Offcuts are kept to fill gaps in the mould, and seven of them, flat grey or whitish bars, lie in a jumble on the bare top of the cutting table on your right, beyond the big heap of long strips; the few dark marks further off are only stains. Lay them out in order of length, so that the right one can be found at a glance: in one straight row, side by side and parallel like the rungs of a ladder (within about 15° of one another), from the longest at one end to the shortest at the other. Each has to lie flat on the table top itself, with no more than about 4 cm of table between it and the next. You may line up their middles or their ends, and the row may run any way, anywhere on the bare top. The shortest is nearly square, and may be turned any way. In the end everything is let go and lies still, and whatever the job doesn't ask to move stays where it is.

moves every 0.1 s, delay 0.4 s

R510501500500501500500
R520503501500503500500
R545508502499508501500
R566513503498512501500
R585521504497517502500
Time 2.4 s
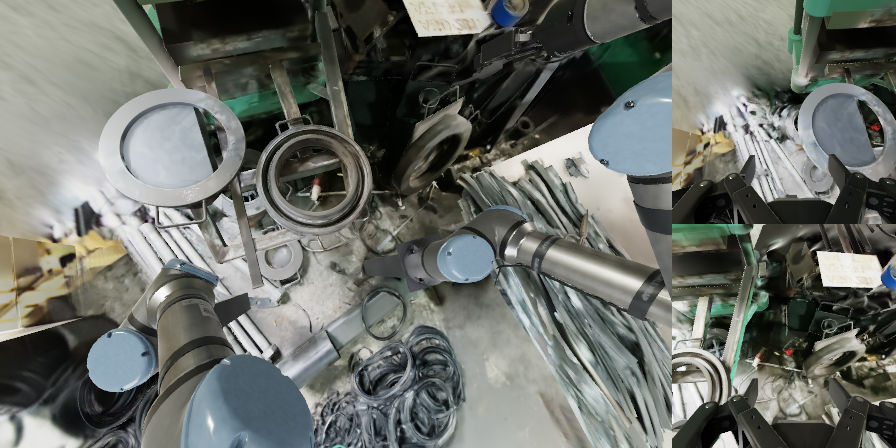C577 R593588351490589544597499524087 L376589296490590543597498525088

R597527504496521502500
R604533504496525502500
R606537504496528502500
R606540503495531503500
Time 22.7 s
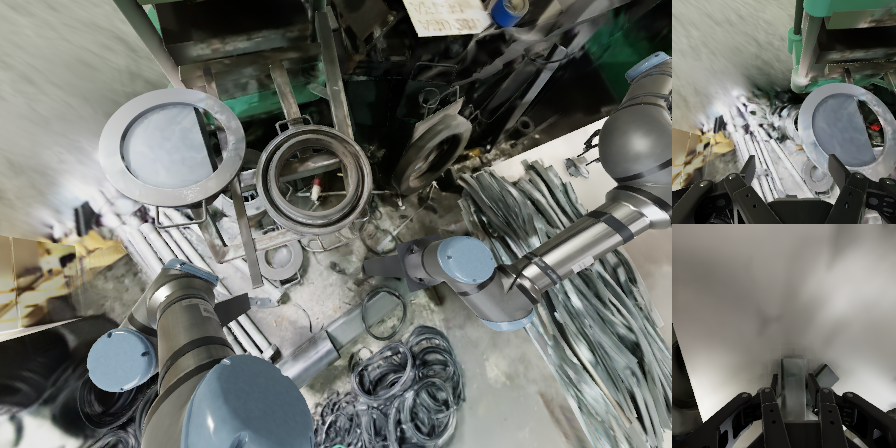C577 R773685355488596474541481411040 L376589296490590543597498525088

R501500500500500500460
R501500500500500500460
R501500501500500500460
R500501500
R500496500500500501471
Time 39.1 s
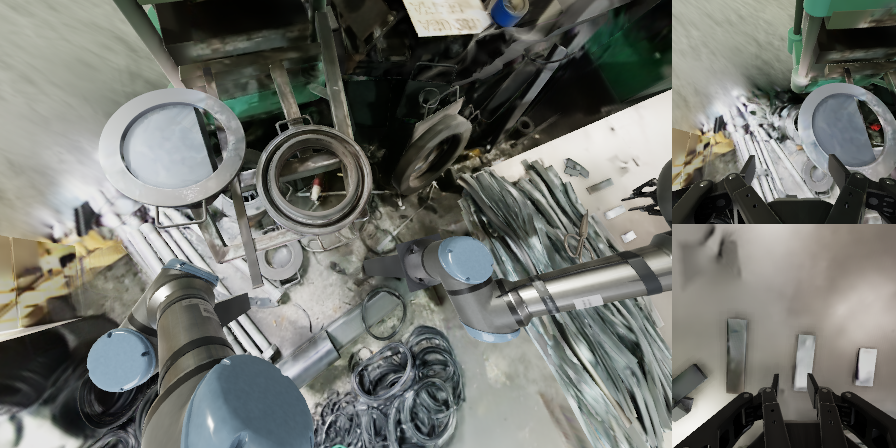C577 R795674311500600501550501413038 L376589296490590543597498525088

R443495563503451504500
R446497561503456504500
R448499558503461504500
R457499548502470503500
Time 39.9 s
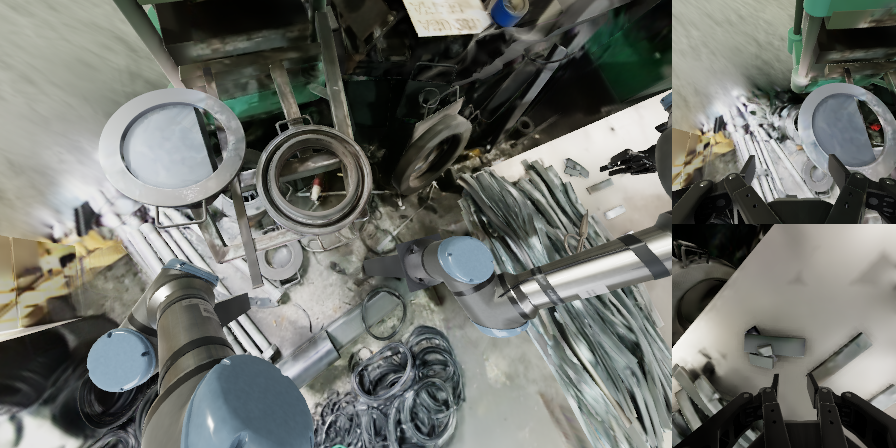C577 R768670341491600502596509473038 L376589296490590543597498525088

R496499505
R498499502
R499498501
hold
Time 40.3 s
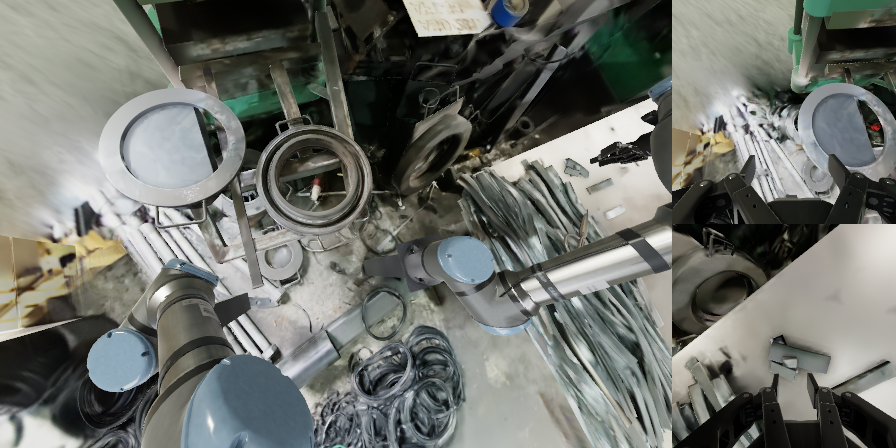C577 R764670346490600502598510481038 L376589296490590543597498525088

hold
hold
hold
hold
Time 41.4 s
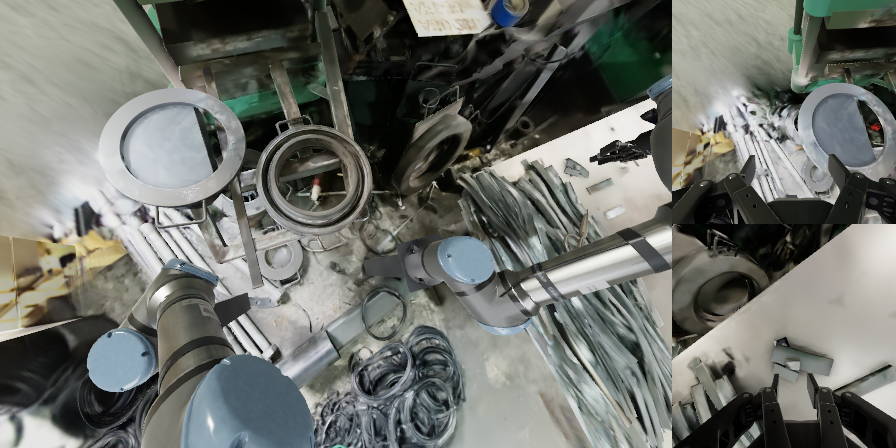C577 R764670347491600503598510482038 L376589296490590543597498525088

R498525500
R499516499
R499510499
R500507499
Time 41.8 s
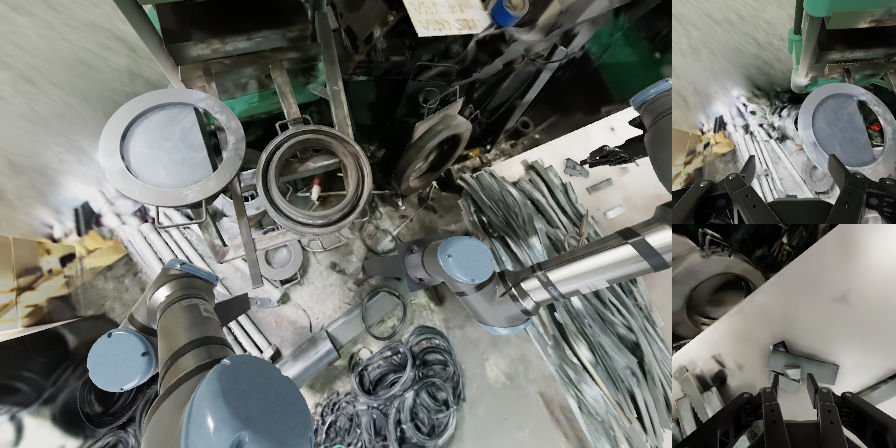C577 R763679347492600505598508480038 L376589296490590543597498525088

R500504499
R500502500
hold
hold
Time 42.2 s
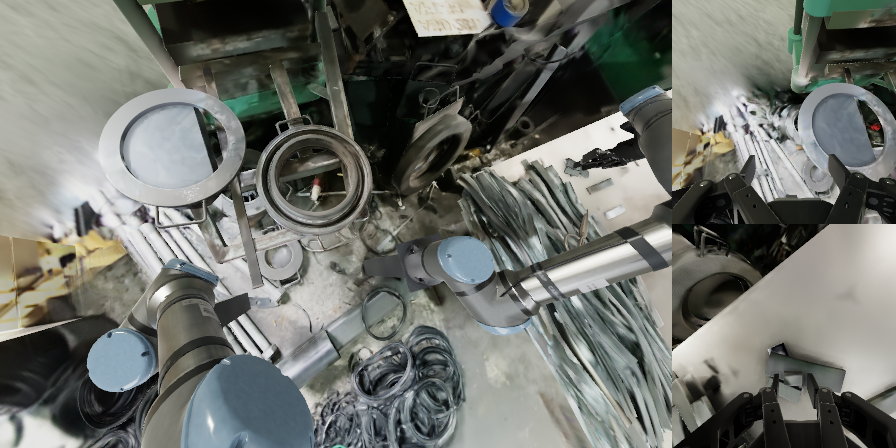C577 R763683347493600506597509479038 L376589296490590543597498525088

hold
hold
hold
R500498501500500500461
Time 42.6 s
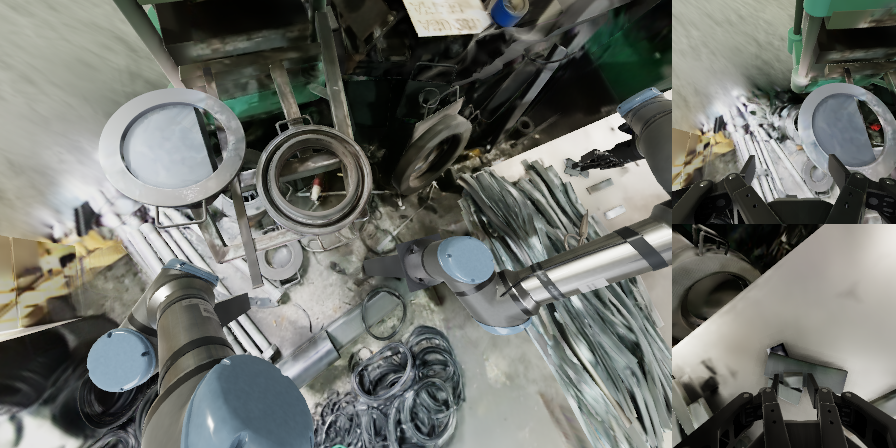C577 R763684346492600505597509479038 L376589296490590543597498525088

R500498501500500500461
R500499500500500500461
hold
R500499500500500500476
R500499500500500500477
R500493500500500500477
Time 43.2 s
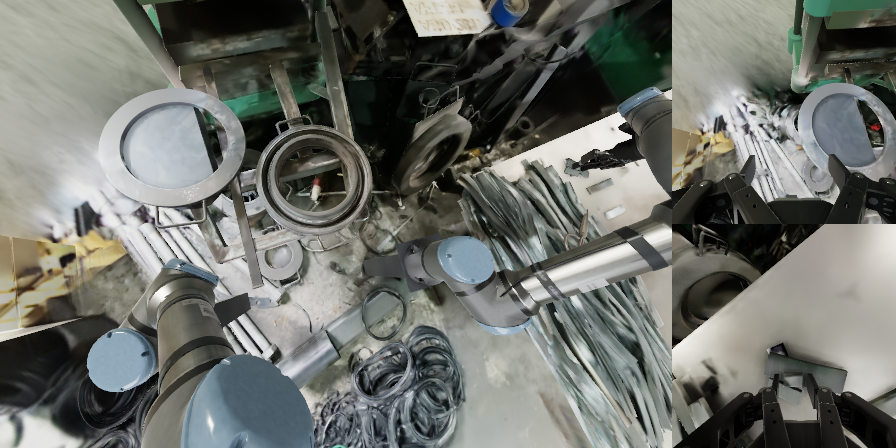C577 R763683347492600505597509479023 L376589296490590543597498525088

R500486500500500499477
R501473497499509499490
R502462495498519499490
R505459485497535498490
R508460476496547498490
R511468466495556497490
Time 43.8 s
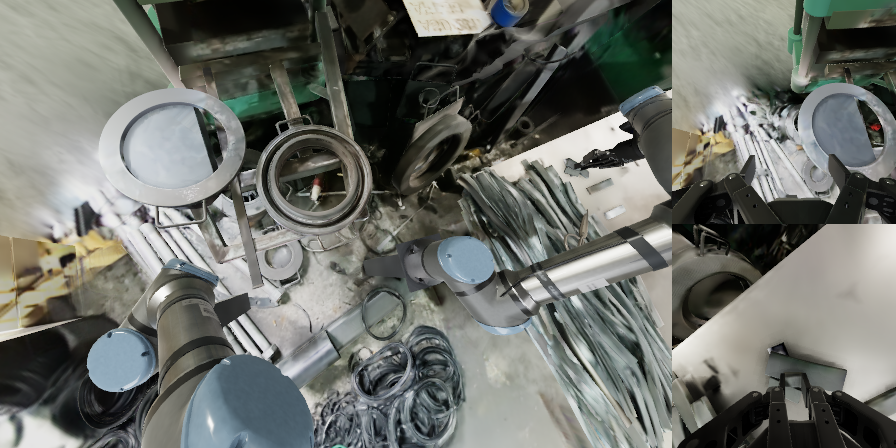C577 R763681347492600505597509479023 L376589296490590543597498525088

R513476459494562497490
R514485456494559497490
R514490455495556498490
R512494460496544498490
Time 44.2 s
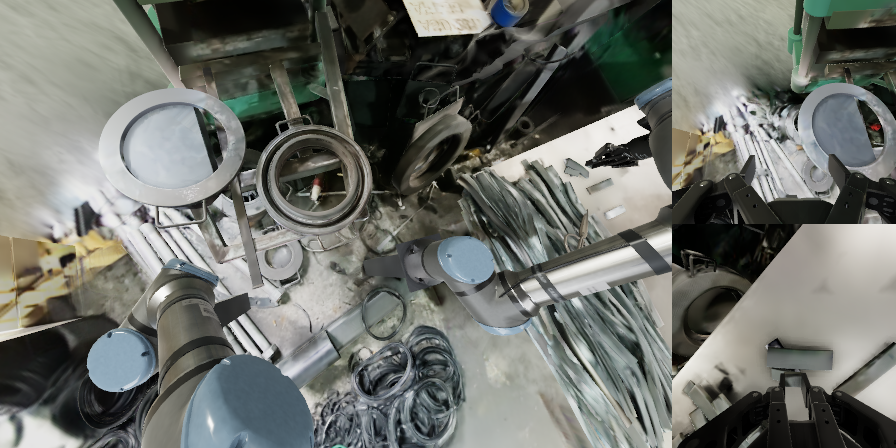C577 R764672343495600505587506450023 L376589296490590543597498525088

R510497466497534499490
R507499476498522499490
R504500484499513499490
R502500491499507500490
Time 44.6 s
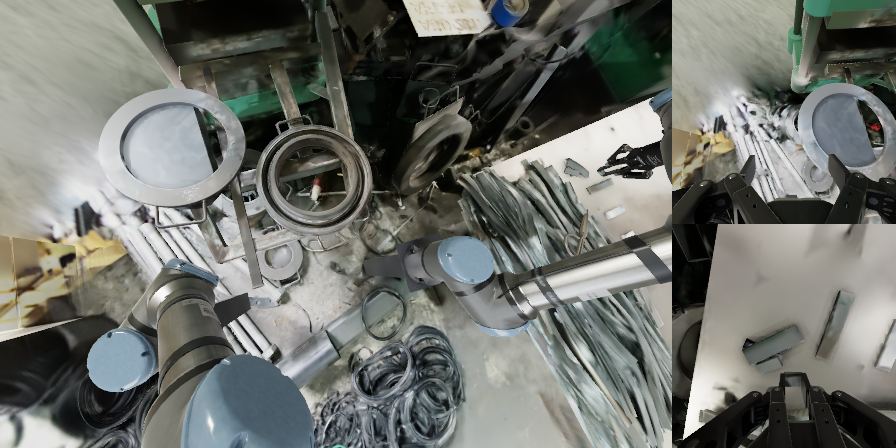C577 R768668333499600501553502415023 L376589296490590543597498525088

R501500495500503500490
R501500497
R501500498
hold
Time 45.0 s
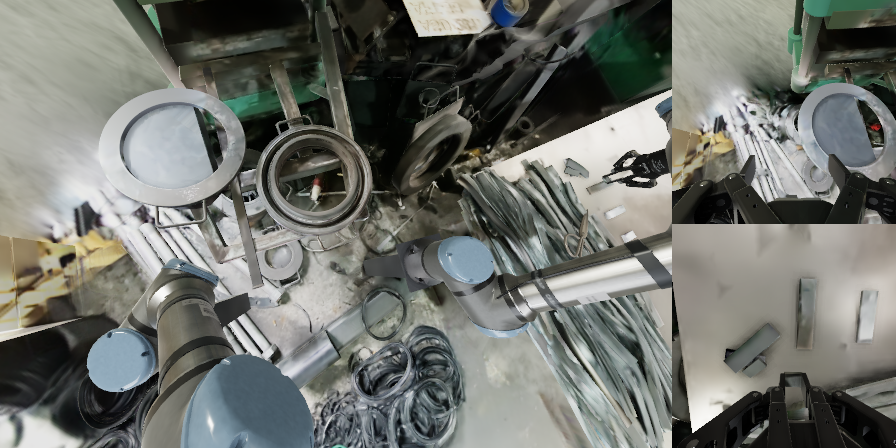C577 R769668328500600500538500407023 L376589296490590543597498525088

hold
hold
hold
hold
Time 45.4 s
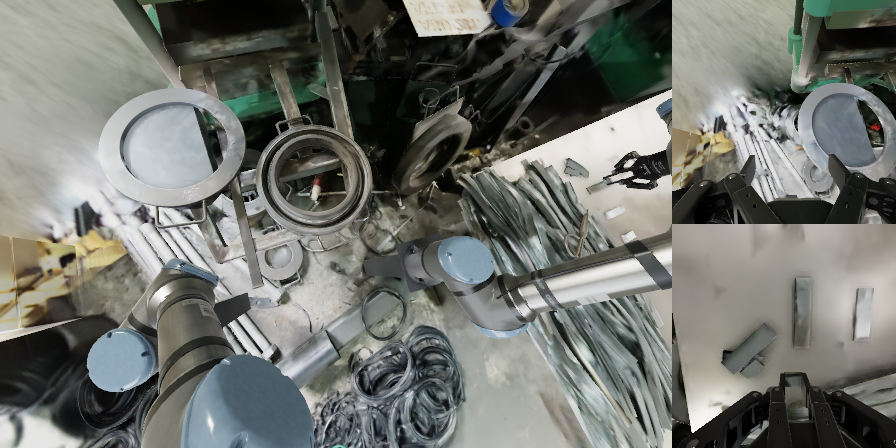C577 R769668327500600500537500407023 L376589296490590543597498525088

R506500492
R512500483
R527500463
R539501445499500501490
R551502430
R558503419
R563504413499501502490
R565505409
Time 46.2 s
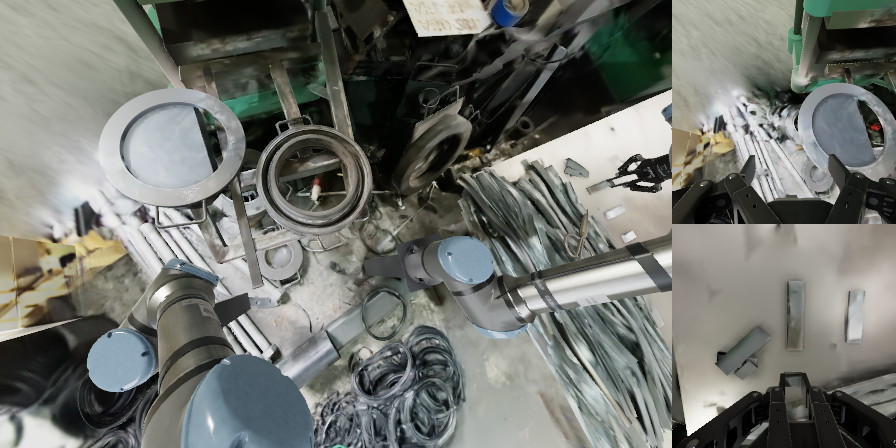C577 R775667319500600500537500407023 L376589296490590543597498525088

R566508407
R566510406499501502490
R566515406
R565519407
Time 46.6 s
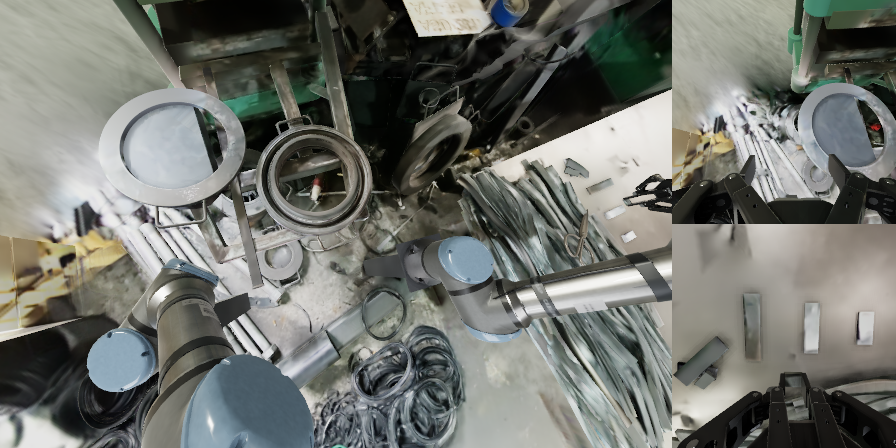C577 R790667299498600500536500407023 L376589296490590543597498525088

R561529412
R557537418
R543543436
R531546453
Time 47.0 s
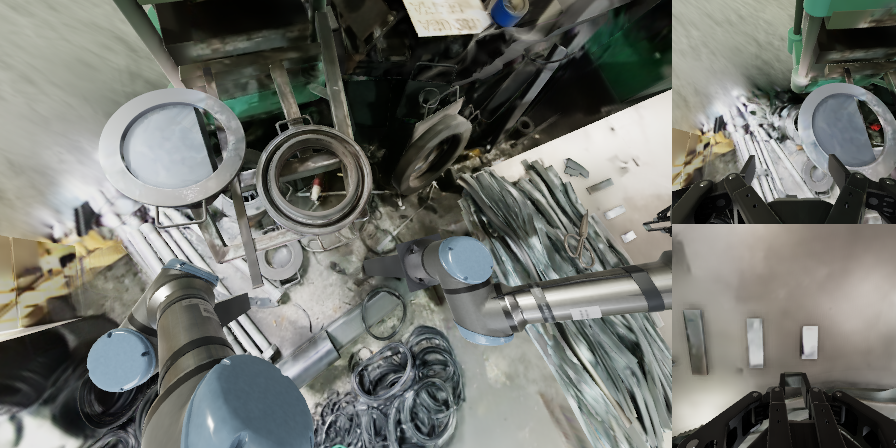C577 R806670277497600499536500407023 L376589296490590543597498525088

R519540471
R510534483
R505523491
R503515496
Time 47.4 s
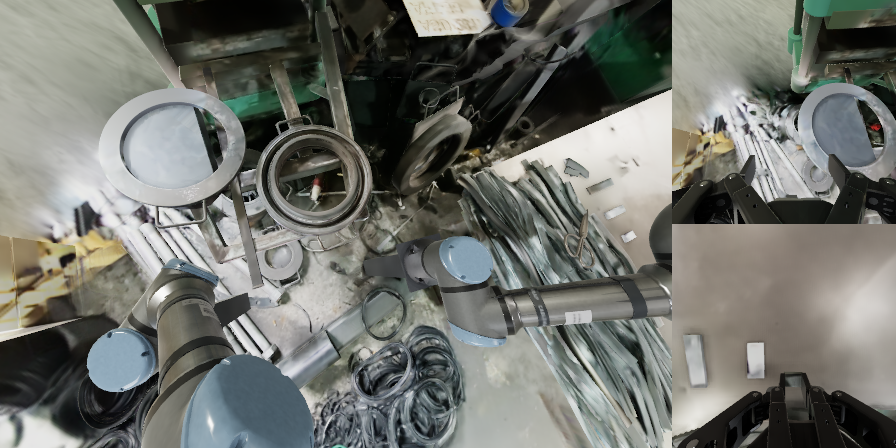C577 R817678261497600499535500406023 L376589296490590543597498525088

R501509498
R501506499
R500504499
R500503499
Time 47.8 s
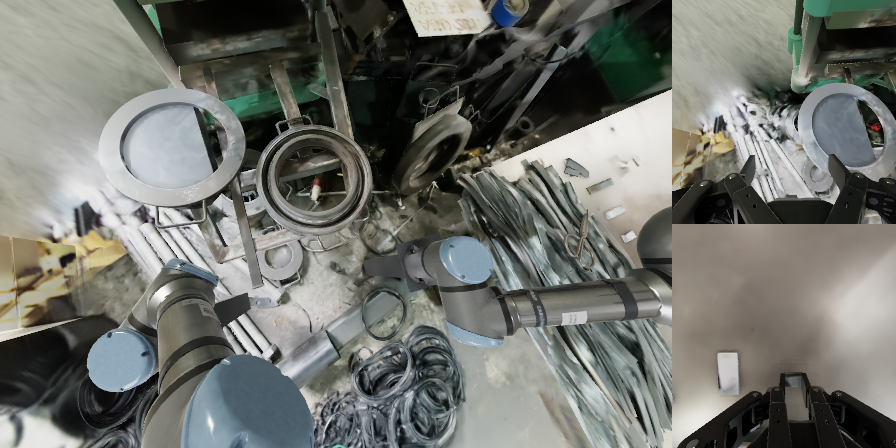C577 R819684258497600499535500406023 L376589296490590543597498525088

R500503499
R500502499
hold
hold
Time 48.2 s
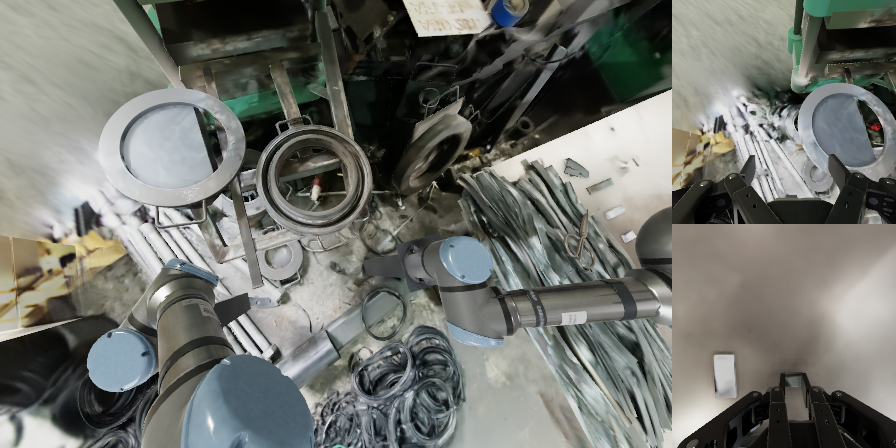C577 R819685258497600499535500406023 L376589296490590543597498525088

hold
hold
R500499501500500500514
R500499501500500500512
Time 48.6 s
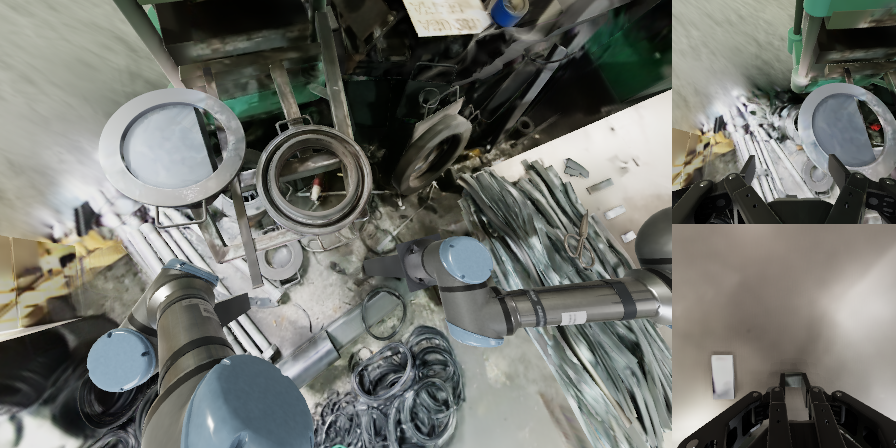C577 R819686258497600499535500406023 L376589296490590543597498525088

R500492501500500500512
R499485501500500500512
R493472514499502501507
R486460526499503501500
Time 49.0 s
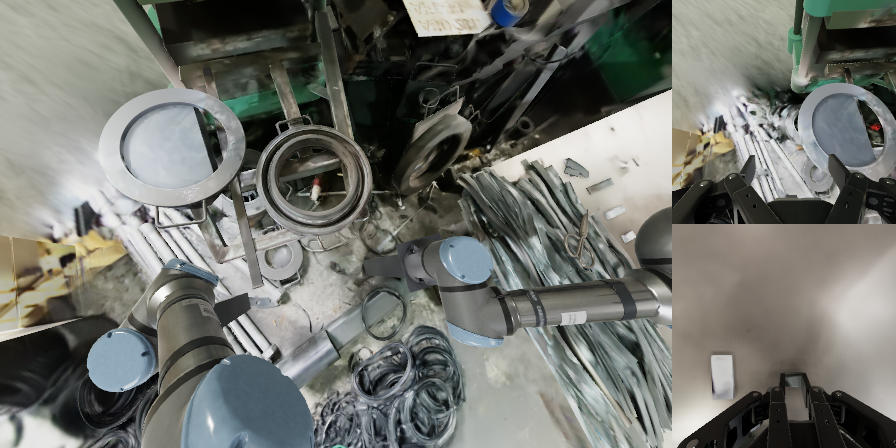C577 R819686258497600499535500406023 L376589296490590543597498525088

R475459549499509501500
R464464567499513501500
R456474580499519501500
R451481589499523501500
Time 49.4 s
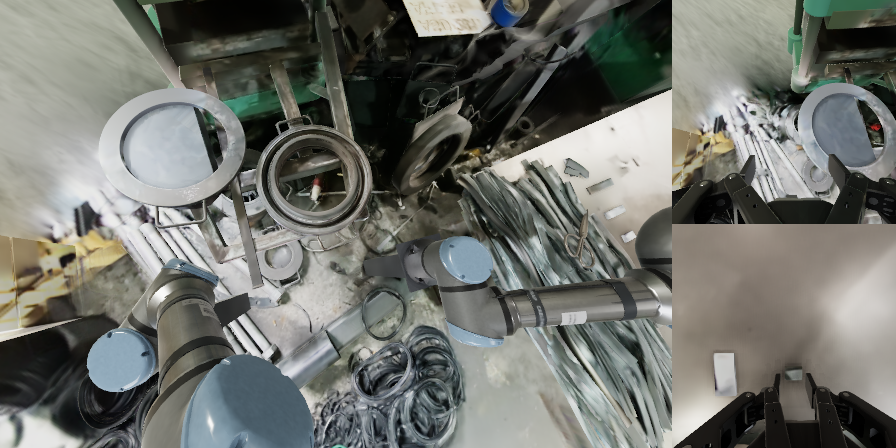C577 R819682259496600498535500406034 L376589296490590543597498525088

R449487592499526501500
R448491594499528502500
R448494594499529502500
R448496594499530502500
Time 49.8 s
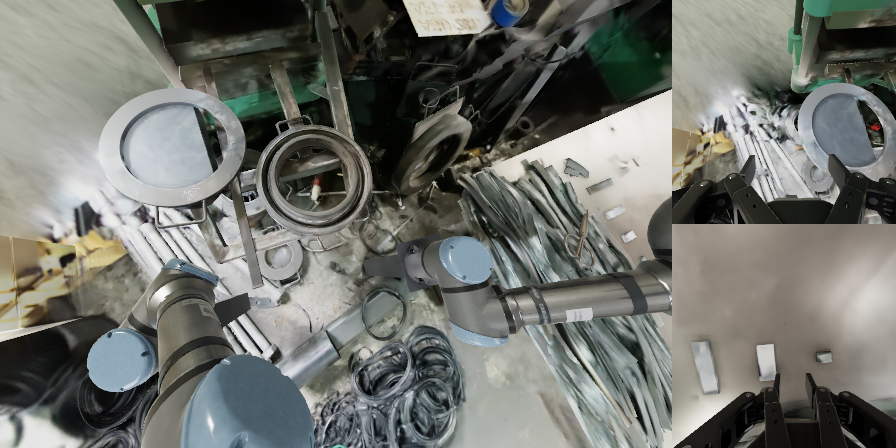C577 R810674275495600498523499403034 L376589296490590543597498525088

R448498594498530502500
R448499594498530502500
R447499595498529502500
R447500595499528502500
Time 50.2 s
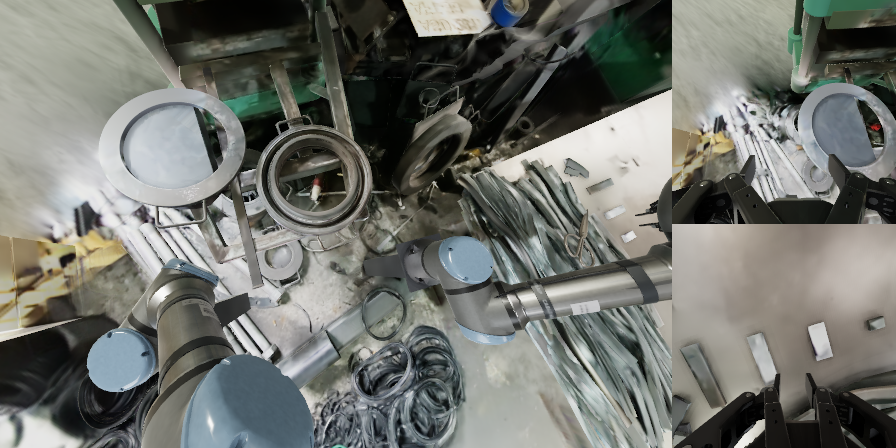C577 R796673300492600498497498400034 L376589296490590543597498525088

R450500590499525502500
R453500584499521501500
R462500569499516501500
R469500555500511501500
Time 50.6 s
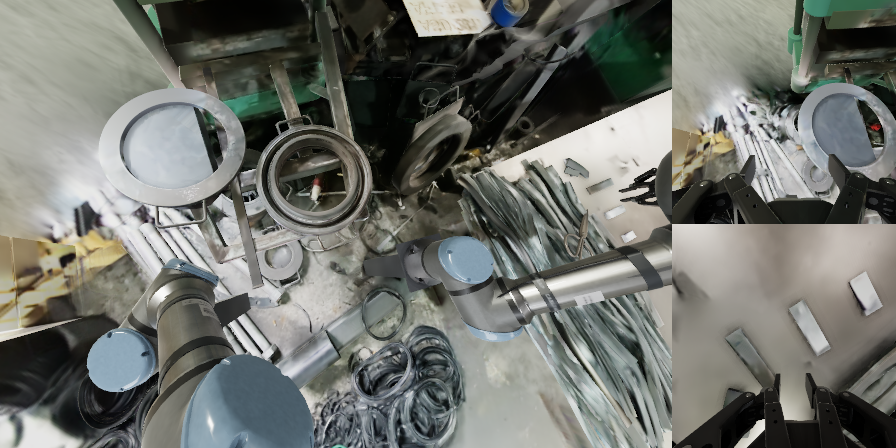C577 R786673320490600498475496403034 L376589296490590543597498525088

R479499536500507500500
R487498522500504500500
R493498512
R496498506
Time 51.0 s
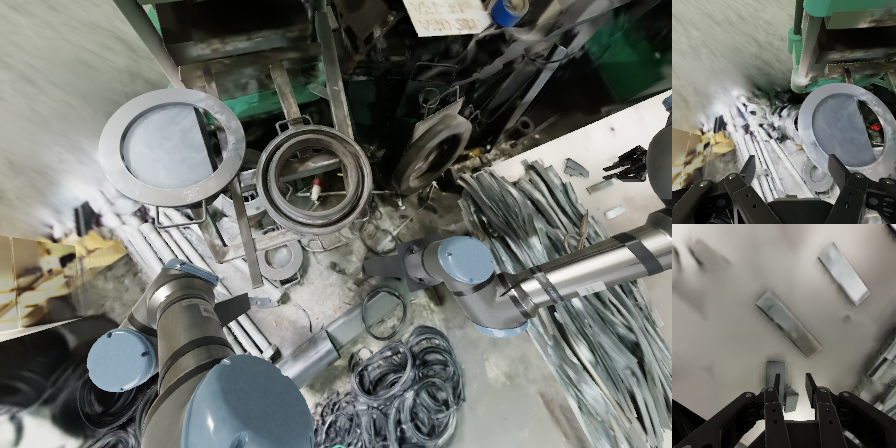C577 R775674341489599499459494409034 L376589296490590543597498525088

R498498504
R499498502
R499498501
hold
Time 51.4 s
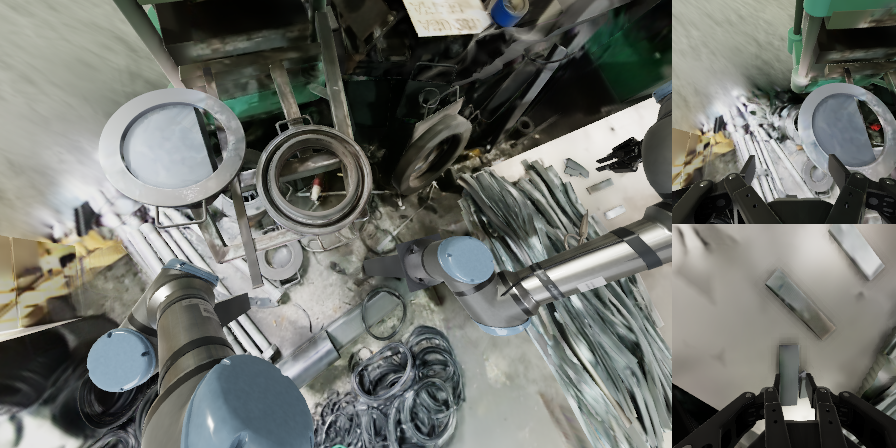C577 R772674344489599499457494410034 L376589296490590543597498525088

hold
hold
hold
hold
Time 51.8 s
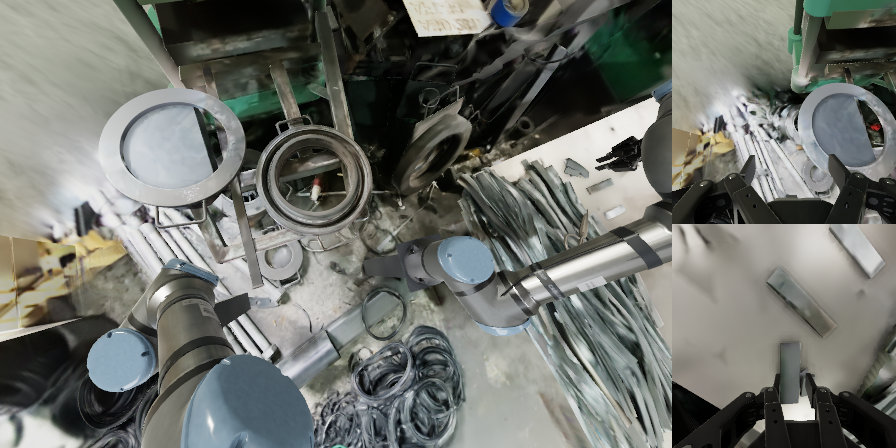C577 R772673345489599499456494410034 L376589296490590543597498525088

hold
R502511499501500500509
R503522498502501499509
R502534498503501499509
R500545498503501499509
R499542499
R498536499
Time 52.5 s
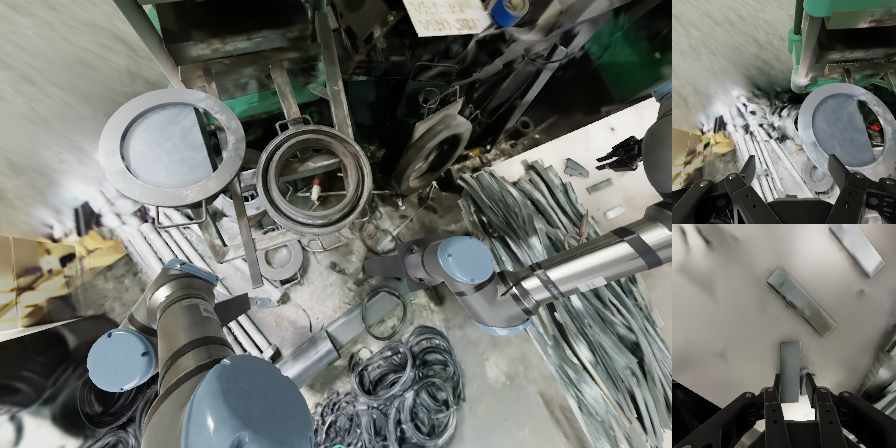C577 R772674345489599500456495410035 L376589296490590543597498525088

R498525499
R498516499
R499510499
R499506499
